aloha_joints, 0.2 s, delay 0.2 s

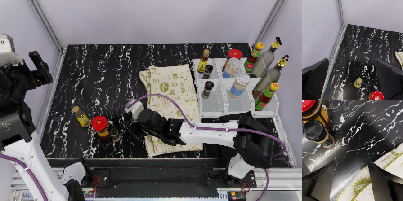R joints 67 92 56 2 13 8, 200 92 117, 52 66 -54, 79 -61 2, 63. L joints 25 57 100 -55 13 3, 230 380 462, 96 21 -20, 22 -98 1, 86. Camera -177 6 953, 51 2 -86, 0 -100 -2
[0.437, 0.989, 1.747, -0.968, 0.231, 0.048, 1.00, 1.175, 1.608, 0.970, 0.041, 0.221, 0.133, 0.73]

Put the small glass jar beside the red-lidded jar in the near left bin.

[0.437, 0.989, 1.747, -0.968, 0.231, 0.048, 1.00, 1.219, 1.723, 1.133, 0.056, 0.004, 0.002, 0.73]
